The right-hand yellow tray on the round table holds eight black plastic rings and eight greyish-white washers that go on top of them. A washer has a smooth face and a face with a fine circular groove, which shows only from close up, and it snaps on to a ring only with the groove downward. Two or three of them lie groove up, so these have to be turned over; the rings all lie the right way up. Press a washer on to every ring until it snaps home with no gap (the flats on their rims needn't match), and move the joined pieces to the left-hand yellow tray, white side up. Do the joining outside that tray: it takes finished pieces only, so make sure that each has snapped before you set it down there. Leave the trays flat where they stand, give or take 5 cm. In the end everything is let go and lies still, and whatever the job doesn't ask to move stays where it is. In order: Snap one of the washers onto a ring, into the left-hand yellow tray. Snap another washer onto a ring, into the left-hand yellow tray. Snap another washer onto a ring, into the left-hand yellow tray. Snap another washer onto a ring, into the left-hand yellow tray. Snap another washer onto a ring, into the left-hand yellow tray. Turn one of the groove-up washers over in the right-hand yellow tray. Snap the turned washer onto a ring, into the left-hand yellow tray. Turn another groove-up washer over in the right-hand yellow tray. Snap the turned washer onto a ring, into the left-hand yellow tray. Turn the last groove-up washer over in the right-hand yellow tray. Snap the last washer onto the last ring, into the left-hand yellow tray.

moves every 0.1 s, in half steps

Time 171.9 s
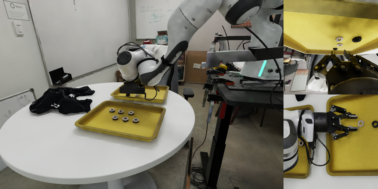C521 R493578479513565575401501517038e576466399

R484536509e486524526
R485534508
R487532507
R486526506
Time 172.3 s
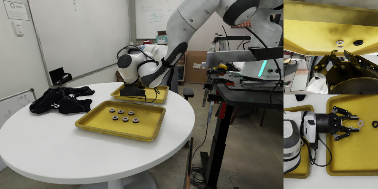C521 R493580479514565575401501517038e575467401

R487526507
R487526507
R486526509e490518522
R486526509e490516524
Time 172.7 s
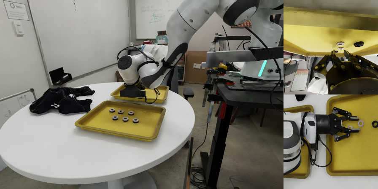C521 R493582479514564576401501517038e575467401

R485524510
R486518509
R485514508
R486514506
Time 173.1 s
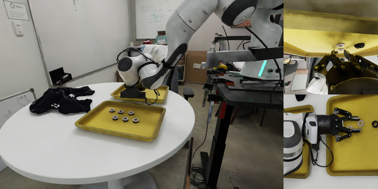C521 R493583479513564576401501517038e574468402

R486514504
R488512505
R492510507
R494508506
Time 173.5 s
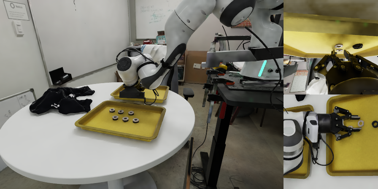C521 R492584479513565575401500517038e574468404

R498508504
R499504502
hold
hold
hold
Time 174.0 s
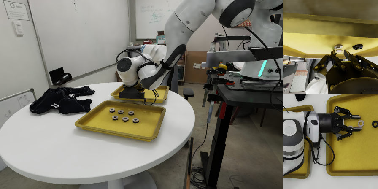C521 R491584480512565575401500516039e574469404

R500502500500500500462
R500500500500500500462
R500502500500500500465
R500502500500500500475
